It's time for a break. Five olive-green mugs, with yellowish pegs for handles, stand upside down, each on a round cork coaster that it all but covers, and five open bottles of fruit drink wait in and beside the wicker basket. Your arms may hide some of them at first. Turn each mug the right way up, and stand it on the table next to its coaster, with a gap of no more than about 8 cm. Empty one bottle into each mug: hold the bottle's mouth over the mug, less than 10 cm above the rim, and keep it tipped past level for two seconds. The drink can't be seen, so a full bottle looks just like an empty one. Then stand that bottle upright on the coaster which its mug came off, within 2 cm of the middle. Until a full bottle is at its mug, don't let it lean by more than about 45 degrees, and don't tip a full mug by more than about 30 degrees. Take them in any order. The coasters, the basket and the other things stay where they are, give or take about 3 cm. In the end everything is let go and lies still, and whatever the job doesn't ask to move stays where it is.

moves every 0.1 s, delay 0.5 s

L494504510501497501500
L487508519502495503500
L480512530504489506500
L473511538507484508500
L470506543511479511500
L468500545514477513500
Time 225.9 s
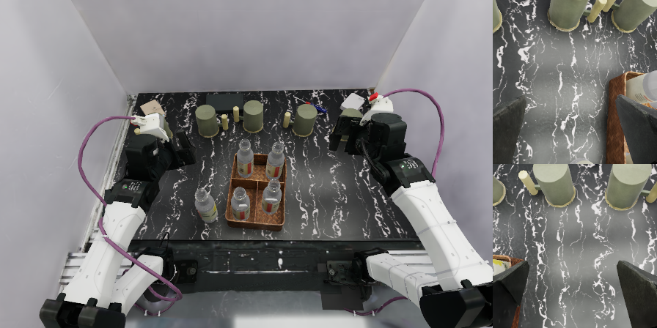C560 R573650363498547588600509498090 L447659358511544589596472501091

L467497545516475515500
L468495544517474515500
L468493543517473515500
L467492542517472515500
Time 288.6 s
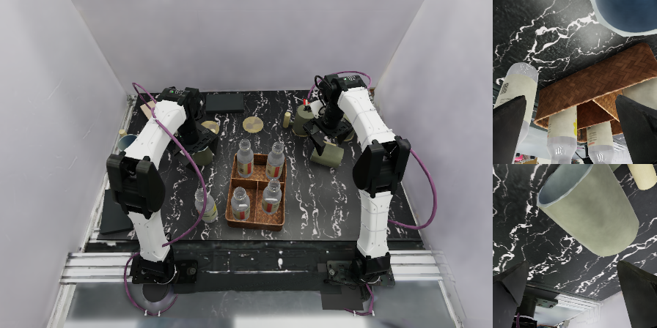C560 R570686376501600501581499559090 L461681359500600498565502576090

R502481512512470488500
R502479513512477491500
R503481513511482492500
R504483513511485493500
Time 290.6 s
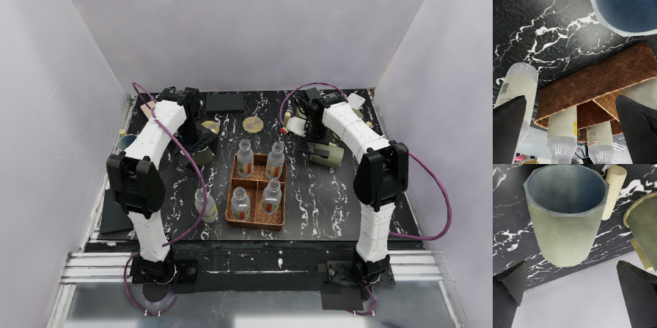C560 R570687380520596520526475593090 L461681359500600498565502576090

R500505500
R500505500
R500505500
R500505499
R499504499
R499501499
R499501500
hold
R499509503500502501500
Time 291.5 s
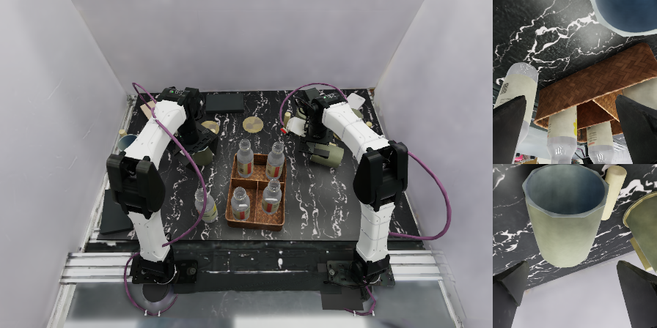C560 R570688380520596519526476593090 L461681359500600498565502576090

R497518506500504501500
R498527507500505501500
R499531506500505501500
R500526504501505501500
R499519505502504501500
R499514506503503501500
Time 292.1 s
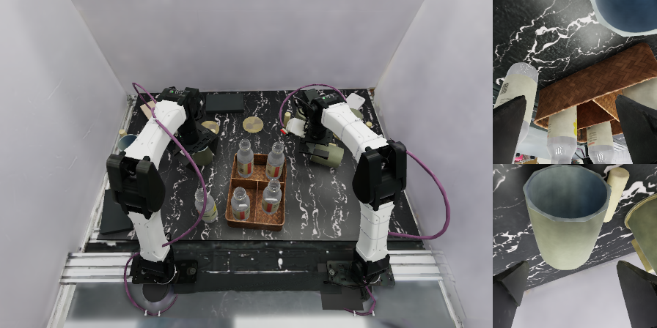C560 R569690380520596519526476594090 L461681359500600498565502576090

R500512505503503501500
R501512503502502501500
R501509502
R501507503
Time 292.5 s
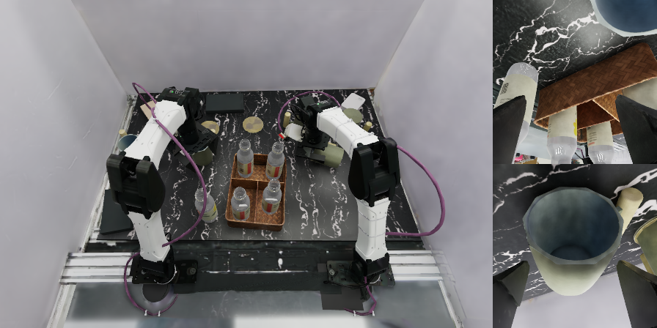C560 R569699381521596516528479593090 L461681359500600498565502576090

R501507503
R502509503
R503509502
R503507501
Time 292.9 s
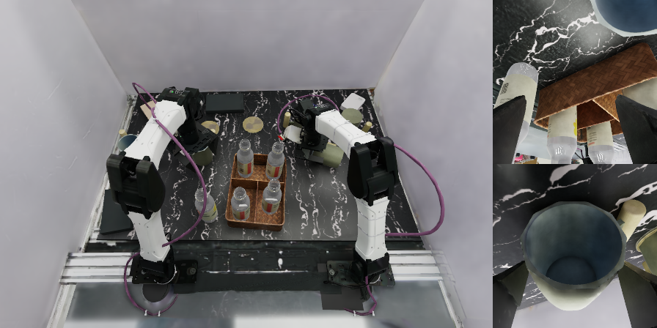C560 R569703382521596517529478593090 L461681359500600498565502576090

R503503501
R502500501
R502500501
R503500501
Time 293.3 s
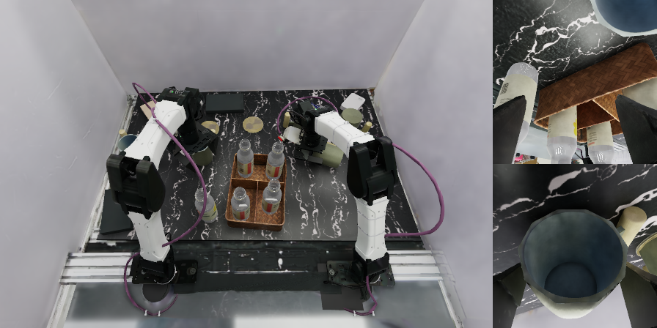C560 R569705382520596518529477593090 L461681359500600498565502576090

R503500501
R502500500
hold
hold
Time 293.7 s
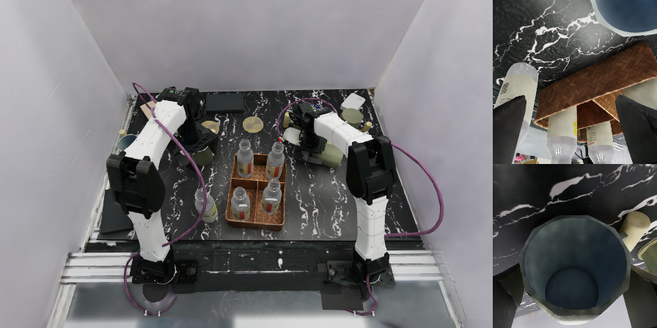C560 R569706383520596518529477593090 L461681359500600498565502576090

hold
hold
hold
R499499500500500500460
R499499500500500500460
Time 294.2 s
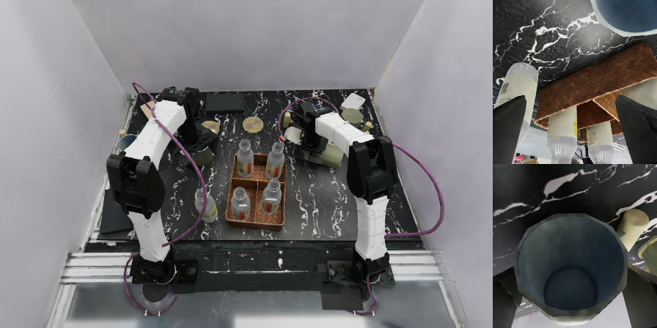C560 R570706383521596518531476592090 L461681359500600498565502576090

R499499500500500500460
R499499500500500500460
R499499500500500500460
R499488500
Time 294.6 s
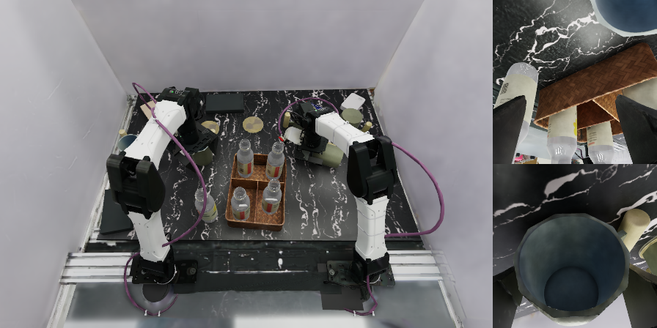C560 R570706383521596518531477592082 L461681359500600498565502576090

R500477500
R496463500501500503490
R492450502504500506490
R484443503508501513490
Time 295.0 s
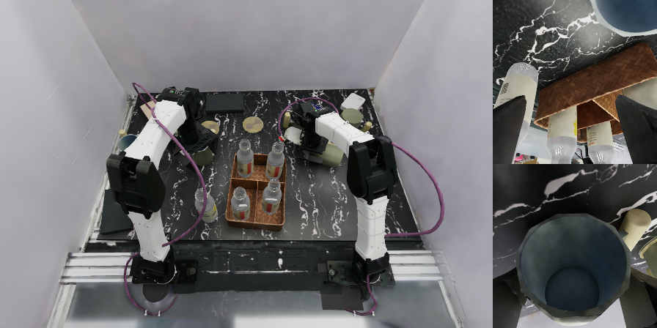C560 R570706383520596518531477592082 L461681359500600498565502576090

R478438502511501518490
R472433503513501523490
R467430506516501526490
R464432510517501529490
R463438510516501530490
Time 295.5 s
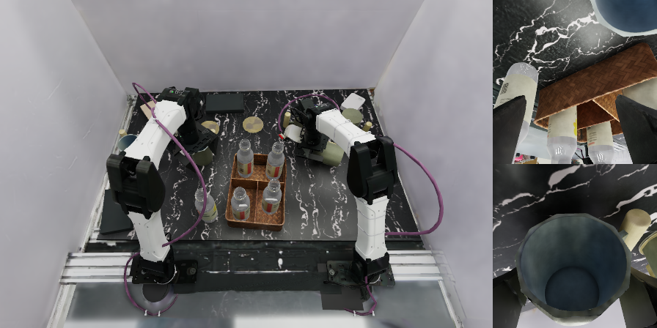C560 R568701382517597516532479592082 L461681359500600498565502576090

R462442514517501531490
R461443519518501532490
R460443522519501533490
R459443522519501533490
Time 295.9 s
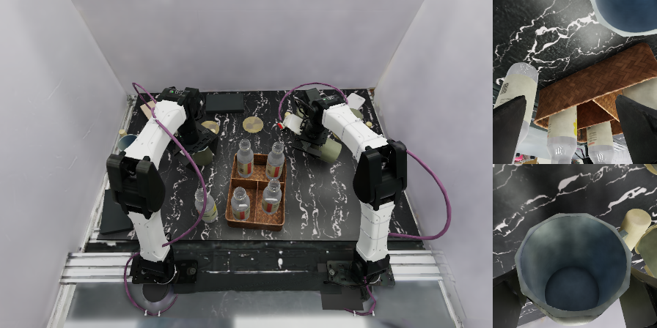C560 R561689381498597522538480590082 L461681359500600498565502576090

R459445523519500534490
R460449522518500534490
R460452524518500534490
R461452526519501534490
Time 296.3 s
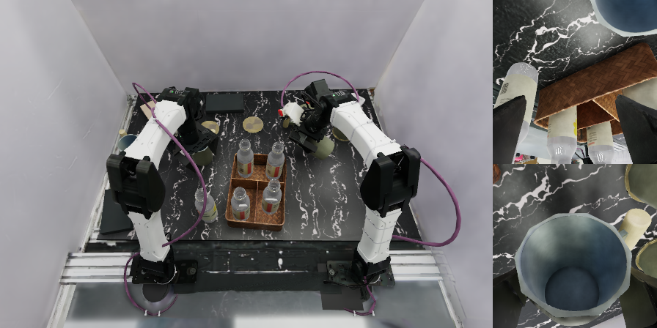C560 R551681383475592530545484588082 L461681359500600498565502576090

R461451529521501534490
R462449530522502533490
R465449532523502532490
R468449533524503530490
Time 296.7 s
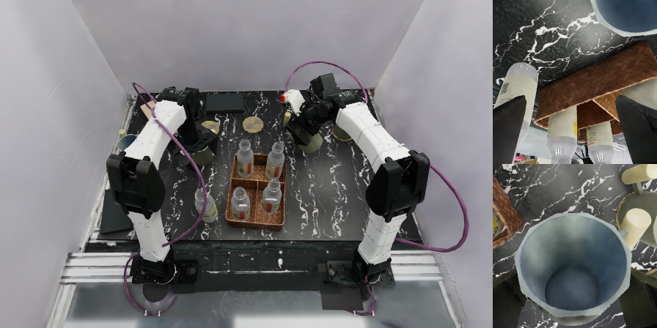C560 R542675387454580538552489585082 L461681359500600498565502576090

R471452532525504528490
R474454531525504526490
R475460530525505524490
R477465530525505523490
